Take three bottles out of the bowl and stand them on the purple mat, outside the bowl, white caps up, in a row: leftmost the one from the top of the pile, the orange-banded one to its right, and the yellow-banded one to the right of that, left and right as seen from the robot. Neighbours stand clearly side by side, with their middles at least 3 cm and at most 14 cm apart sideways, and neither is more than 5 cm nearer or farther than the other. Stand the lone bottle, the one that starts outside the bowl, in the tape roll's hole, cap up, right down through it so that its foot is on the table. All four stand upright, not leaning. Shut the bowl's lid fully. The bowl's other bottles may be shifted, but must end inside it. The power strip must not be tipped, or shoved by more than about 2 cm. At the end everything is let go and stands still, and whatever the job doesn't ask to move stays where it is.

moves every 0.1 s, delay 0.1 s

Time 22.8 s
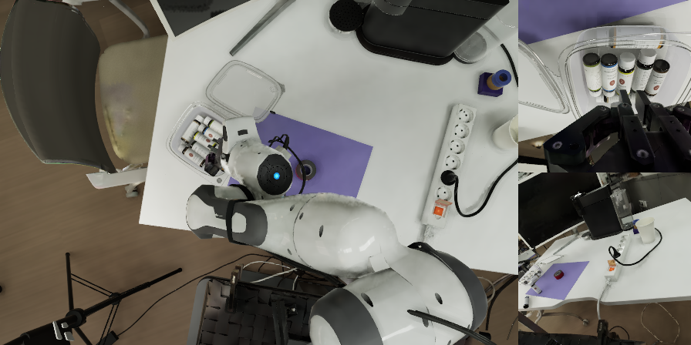C583 R468768302460587530441500419015e537631228

hold
R499510501
R498518502
R496524503500498500500
R493526504
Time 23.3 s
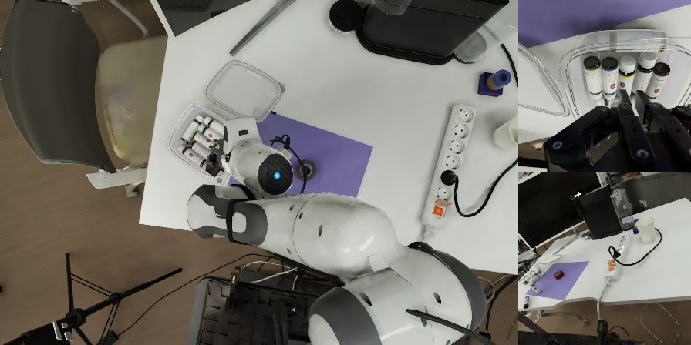C583 R469769301460587529441500419015e537631229

R492525505
R493520505502497501500
R495518505502497501500
R496516505503498501500
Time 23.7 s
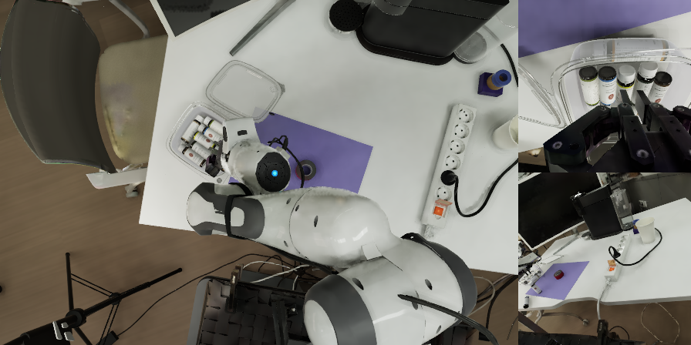C583 R468774301460588527441498419015e536635231

R497516505503498501500
R496516504503498501500
R496516503504498501500
R497515503504498501500
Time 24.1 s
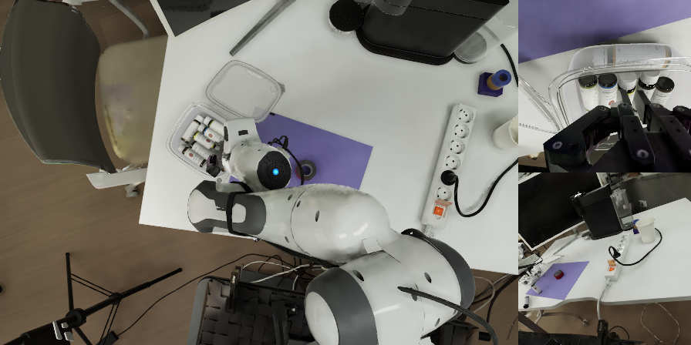C583 R468777301460588526441497419015e536636233

R497513503504498500500
R497510504504498500500
R496508504504498500500
R496507504504498500500
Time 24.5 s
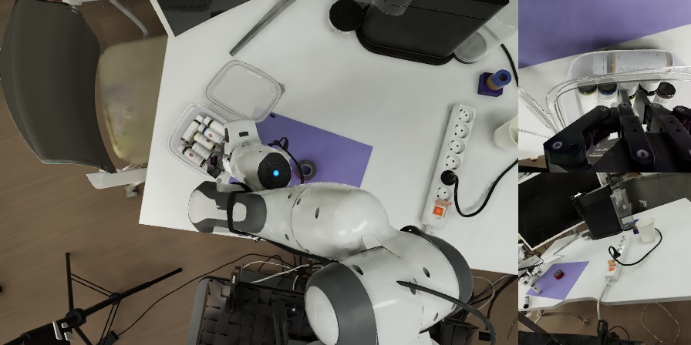C583 R468778301460588526441497419015e537638234

R496507504504498501500
R497507504504498501500
R497507503503498501500
R498505502
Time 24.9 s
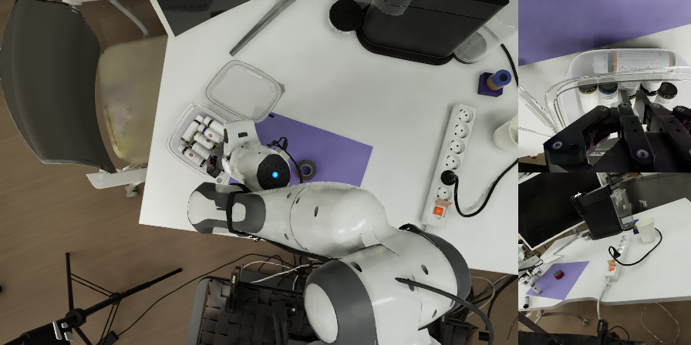C583 R468779301460587528442499419015e537639235

R499503502
hold
hold
hold
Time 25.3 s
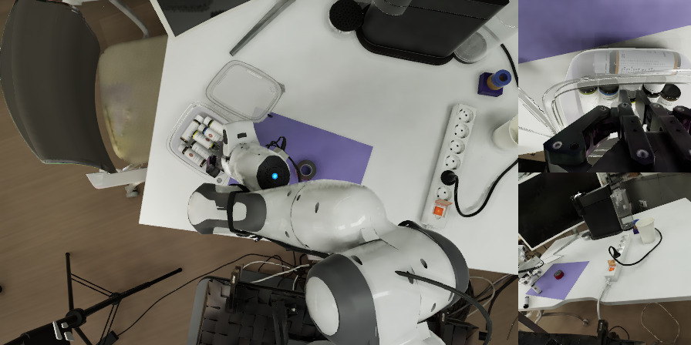C583 R467780302459587529443500418015e537641236

R500500499500500500508
R500500498500500500508
R500500498500500500517
R500499499500500500511
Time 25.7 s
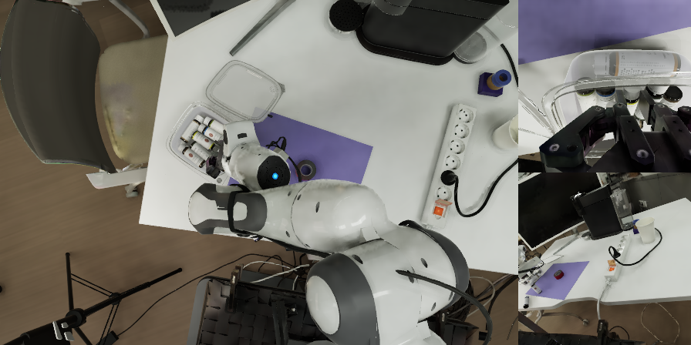C583 R467780302459587529443500418025e537641236

R499498500500500500509
hold
hold
hold
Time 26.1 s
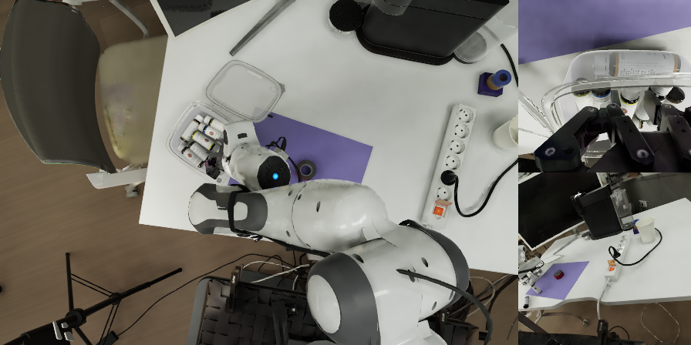C583 R467780302459586529443500418035e537641236

R500495499
R500491499
R500481499
R500471499
R501473498
R502478495
R503486492
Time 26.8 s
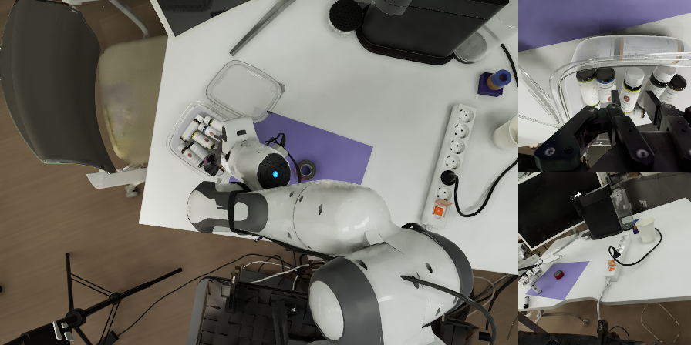C583 R466776304458586530443501418035e538639235

R503490490497501499500
R502492490497501499500
R502492491497501499500
R502491493
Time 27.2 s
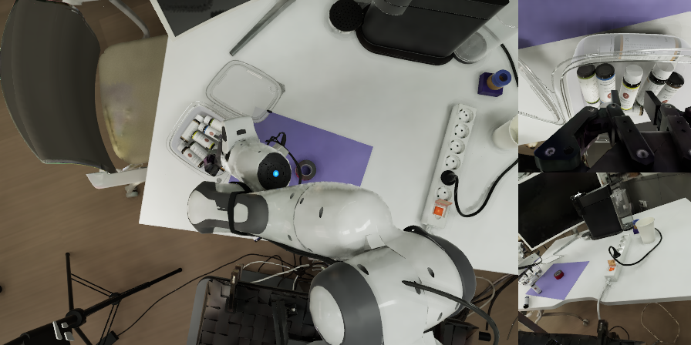C583 R467775303458586529444501417035e538638234

R502493495
R502495497
R501499499
hold
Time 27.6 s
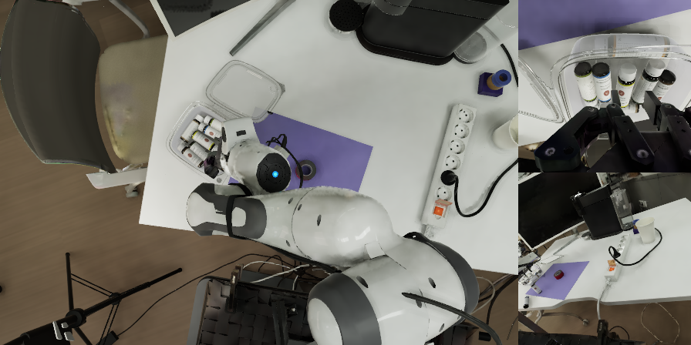C583 R467773301459587528443500418035e537635232

R499502501
R499502502
R499502502
R499502502
R499502502
R499502502
R499502502
R499502502
R497509503500501501490
R496515504501501501490
